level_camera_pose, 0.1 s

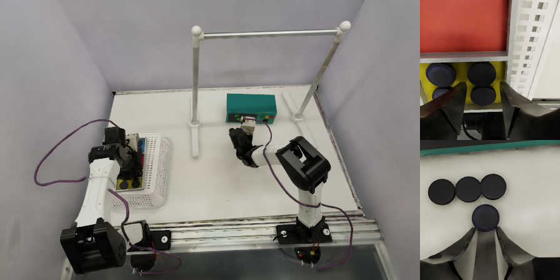R 144 907 549, 12 50 86, 99 0 -14, 22. L -298 790 318, -2 96 28, 99 0 10, 36. Camera 926, -1 86 52, 100 1 0
R536727387512550586599500486022 L425697329498596528599500510036

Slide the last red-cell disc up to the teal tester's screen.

R536729389510551585599499489021 L424695331497593536600500510037
